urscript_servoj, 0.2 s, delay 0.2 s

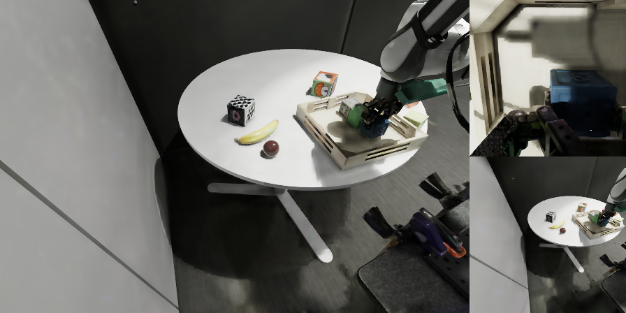R joints -5 24 -5 -135 7 158 -6, 493 -104 49, 0 0 -100, 17 98 0, 52. Camera 146 532 534, 65 -26 -71, -43 -90 -7
servoj([-0.0950, 0.4242, -0.0903, -2.3503, 0.1257, 2.7574, -0.0980])
rq_move(103)

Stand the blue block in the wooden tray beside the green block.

servoj([-0.0949, 0.4399, -0.0909, -2.3225, 0.1243, 2.7439, -0.0957])
rq_move(220)
